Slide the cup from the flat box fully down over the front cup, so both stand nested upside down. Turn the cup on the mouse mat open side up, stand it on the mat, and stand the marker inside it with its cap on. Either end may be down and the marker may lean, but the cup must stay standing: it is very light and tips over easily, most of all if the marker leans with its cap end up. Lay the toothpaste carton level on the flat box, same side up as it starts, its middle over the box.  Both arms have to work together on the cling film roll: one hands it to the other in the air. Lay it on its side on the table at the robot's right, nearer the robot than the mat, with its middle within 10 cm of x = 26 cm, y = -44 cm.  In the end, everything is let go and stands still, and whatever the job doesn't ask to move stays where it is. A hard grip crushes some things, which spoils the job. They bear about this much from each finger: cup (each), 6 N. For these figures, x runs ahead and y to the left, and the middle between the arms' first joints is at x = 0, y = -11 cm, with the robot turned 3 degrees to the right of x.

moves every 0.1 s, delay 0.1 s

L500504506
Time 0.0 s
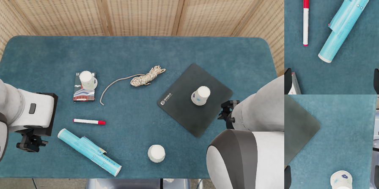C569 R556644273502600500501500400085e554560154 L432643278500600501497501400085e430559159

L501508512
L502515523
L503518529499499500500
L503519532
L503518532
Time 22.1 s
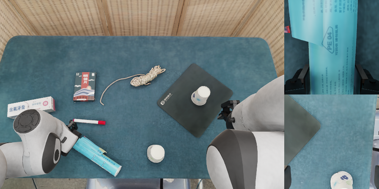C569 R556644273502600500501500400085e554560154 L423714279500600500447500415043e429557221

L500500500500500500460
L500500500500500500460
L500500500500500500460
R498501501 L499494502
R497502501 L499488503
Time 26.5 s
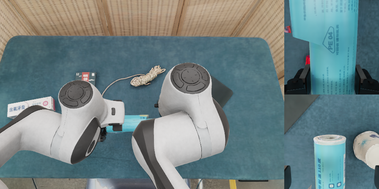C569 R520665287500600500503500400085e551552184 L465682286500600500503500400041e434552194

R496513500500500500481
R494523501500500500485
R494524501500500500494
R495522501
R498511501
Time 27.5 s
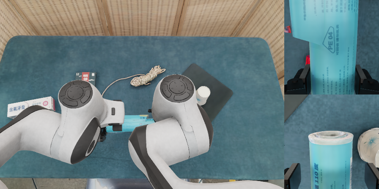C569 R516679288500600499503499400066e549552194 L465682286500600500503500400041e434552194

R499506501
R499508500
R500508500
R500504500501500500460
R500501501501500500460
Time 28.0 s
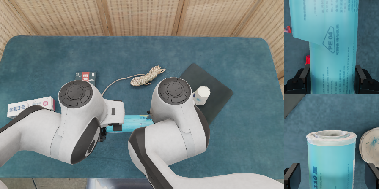C569 R515683288500600500503500400064e548552197 L465682286500600500503500400041e434552194

R501500500500500500460
R501500499500500500460
R501500499500500500460
R501500500500500500460
R501500500500500500460
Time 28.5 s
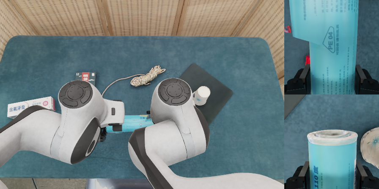C569 R515683288500600500503500400042e548552197 L465682286500600500503500400041e434552194

R501500500500500500460
L500500500500500500540
L500500500500500500540
L500500500500500500540
L500501500500500500536
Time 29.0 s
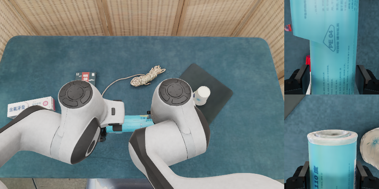C569 R515683288500600500503500400042e548552197 L465682286500600500503500400053e434552194

L500501500500500500527
L500501500500500500519
L500500501500500500510
hold
hold
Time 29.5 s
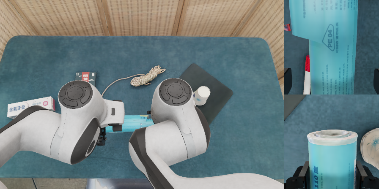C569 R515683288500600500503500400042e548552197 L465682286500600500503500400085e434552193

hold
R506500498 L500493500
R512500496 L500486500
R525500492 L497476500500499500500
R532500490 L495472499500498500500
R535500489 L485482502
R533500490 L477493504499498500500
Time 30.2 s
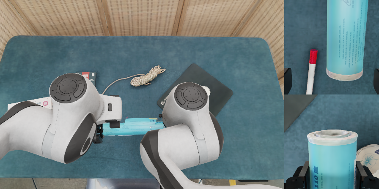C569 R526683285500600500503500400042e550552192 L463673287500600501504501400085e432552188

R532500491 L469505507
R533500491 L467507507
R534500490 L468508507500499500500
R534501490 L467508507
R534501489 L467508508500499500500
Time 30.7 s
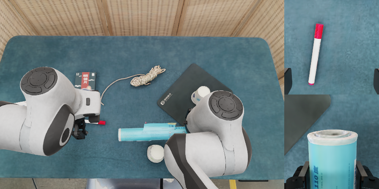C569 R542683280500600500502500400041e552552184 L448674290500600499507499400085e431552189

R534500490 L468508508501498500500
R534499490 L468508508
R534500490 L467507508500499501500
R534500489 L467507508
R534501489 L468507509500499500500
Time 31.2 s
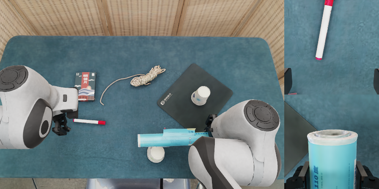C569 R560683275500600500502500400041e554553178 L430679294500600500510500400085e429552195

R533500489 L469508508
R533500490 L468508508500498500500
R533500490 L468507509
R534500490 L468507509
R534500489 L468507508500499500500
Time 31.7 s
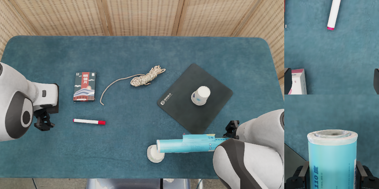C569 R577683270500600500502500400041e554553175 L414683299500600500513500401085e427553203

R534500489 L468507508
R532503489 L469507508500499500500
R531506489 L470507508500498500500
R528513488 L470507508
R526518488 L470507509
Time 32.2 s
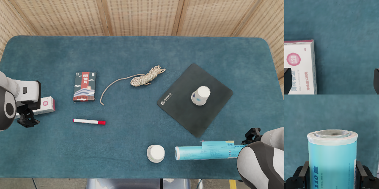C569 R593684264499600500502500400041e556553176 L397686302500600500515500401085e424554212

R520524488 L469507509500499500500
R516527490 L469507509
R510530494 L470507509500498500500
R507532496 L471507509
R503532499 L473507508
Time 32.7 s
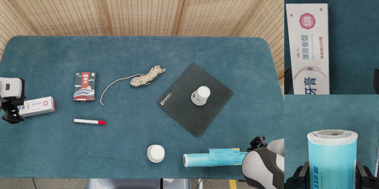C569 R601697259500600500503500400041e561552188 L380690307500600500518500402085e420557221

R500527501 L477505507500499499500
R500521502 L482503505
R501511501 L491501503
R501510500 L493501502
R501510500 L493502502
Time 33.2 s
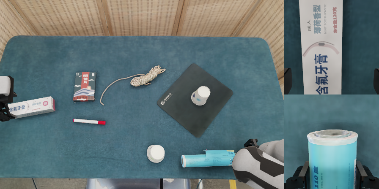C569 R602708259500600500503500400041e566554203 L370693309500600500519500402085e417560227

R500512500 L491502503500499500500
R501510500 L493502503
R500507500 L495501503
R500508500 L494501502
R500509500 L493501502
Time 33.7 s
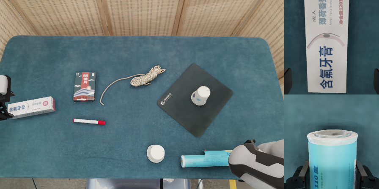C569 R602712258500600500503500400041e566555210 L367694310500600500520500402085e416561229

R500508501 L495501502
R501504500 L498500501
hold
hold
hold
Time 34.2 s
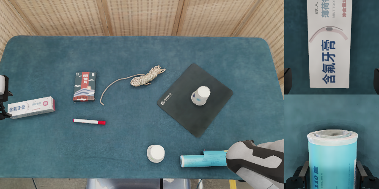C569 R602714259500600500503500400041e567556213 L364694311500600500520500402085e415562230

hold
R500501500500500500540
R500501500500500500540
R500501500500500500540
R500500500500500500536
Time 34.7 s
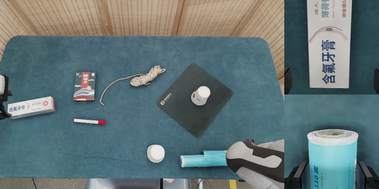C569 R602714259500600500503500400053e567556214 L365694311500600500520500402085e415562230

R500500500500500500528
R500500500500500500519
R500500500500500500511
hold
hold
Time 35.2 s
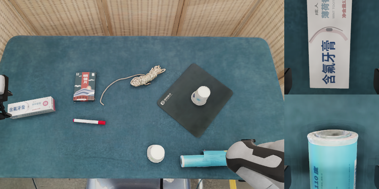C569 R602715259500600500503500400085e567556213 L365694311500600500520500402085e415562230

hold
R500493500499499500500
R500486500499498500500
R499473499498496500500
R499466498497495500500
R498466499495494499500
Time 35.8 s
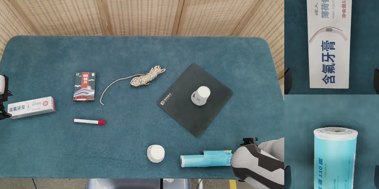C569 R602707259500600498508498400085e566554205 L365694311500600500520500402085e415562230

R498471502495492499500
R493482508493488499500
R490489511491485499500
R489492514490484499500
R490493515490483499500
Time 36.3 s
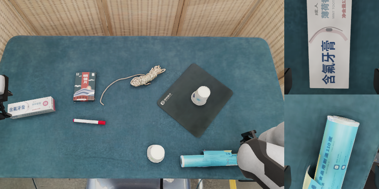C569 R598696262503599487529487405085e562552194 L365694311500600500520500402085e415562230

R491492514490483500500
R490492514490484499500
R490492514490484499500
R490492514490483499500
R491492514491483499500
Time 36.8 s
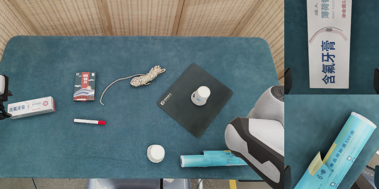C569 R593692270510595472557471423085e561553202 L365694311500600500520500402085e415562230

R492492514491483499500
R491492513490483499500
R491492514490483498500
R491492515491483498500
R491492514491483499500
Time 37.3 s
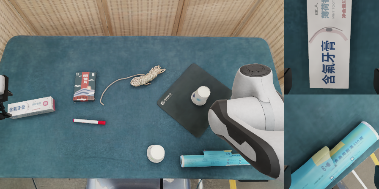C569 R587689277523589462577459451085e558555211 L365694311500600500520500402085e415562230

R491492514490484499500
R491491515490484498500
R491492515491483498500
R491491515491483498500
R492493514491483498500
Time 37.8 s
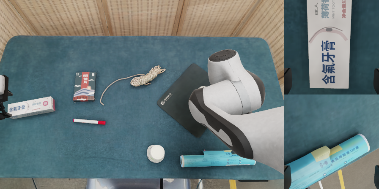C569 R582685285537582457587453485085e555557219 L365694311500600500520500402085e415562230

R491494515490483498500
R491497515490483499500
R492497516491483499500
R492498516491483498500
R491500515491483498500
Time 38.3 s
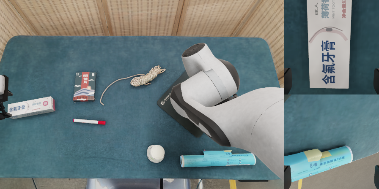C569 R577683293552574458585453522085e551560227 L365694311500600500520500402085e415562230

R490502516491484498500
R491503516491484498500
R492503515491483498500
R491504516491483498500
R491503516491483498500
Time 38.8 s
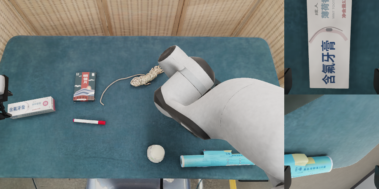C569 R571685301566567465572458556085e547565234 L365694311500600500520500402085e415562230

R491503517491483498500
R490503516492483499500
R491503516491483499500
R491503517491483499500
R491504517492483498500
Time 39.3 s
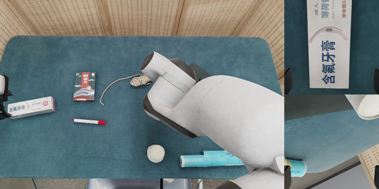C569 R566688309576561477549470582085e543568238 L365694311500600500520500402085e415562230

R490505517492482498500
R490504516492482498500
R491504517492483499500
R491504517491483499500
R495502511495490499500
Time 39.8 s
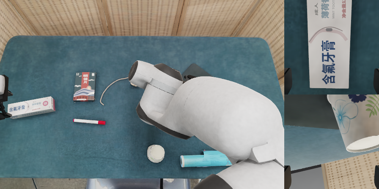C569 R560691317582557493519485597085e540571241 L365694311500600500520500402085e415562230

R495502509496492499500
R495501511495490499500
R494502512496489499500
R497501506498494499500
R498500505498495499500
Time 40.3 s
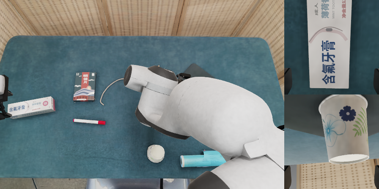C569 R557692322583556502502493600085e539572242 L365694311500600500520500402085e415562230

R498500506497494499500
R496501507497493499500
R497502506497494499500
R497501507498494499500
R498500506499495500500
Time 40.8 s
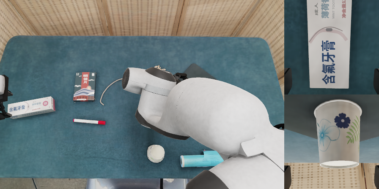C569 R555693324583556507492500600085e539573243 L365694311500600500520500402085e415562230

R499499503
hold
R501498500
R501498501
R501498501
hold
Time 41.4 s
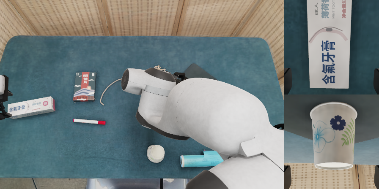C569 R554693325582556510488500599085e539573243 L365694311500600500520500402085e415562230

hold
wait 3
R505502501500500498500
R509505501500500496500
R518511503501500492500
R522515504501500490500
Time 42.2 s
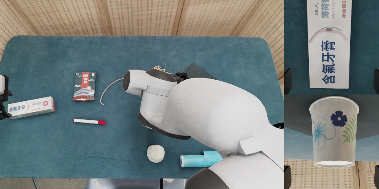C569 R558694326584553510488500599085e539574244 L365694311500600500520500402085e415562230

R523515505501500489500
R519511505501500491500
R514507505502500493500
R507504503501500497500
R506504502500500497485
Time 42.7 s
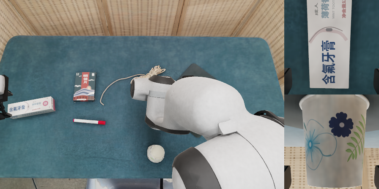C569 R568700327591539511488500599085e537581250 L365694311500600500520500402085e415562230

R507504502500500497485
R508505502501500496489
R507506502501500497500
R505503502500500497500
R505503502500500497500
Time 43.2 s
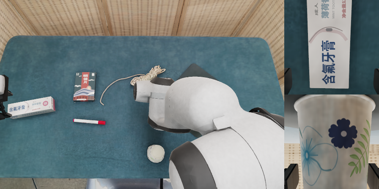C569 R572702327593534511488500599070e536584253 L365694311500600500520500402085e415562230

R506504502500500497500
R504504502
R501502501500500499487
R499500501500500499487
R499500500500500500490
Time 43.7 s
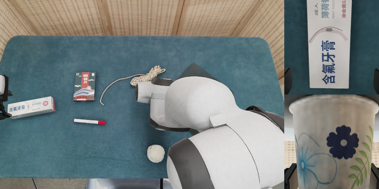C569 R574703328594531511488501599062e536586254 L365694311500600500520500402085e415562230

hold
hold
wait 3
R500503500
R500505500
R500507500
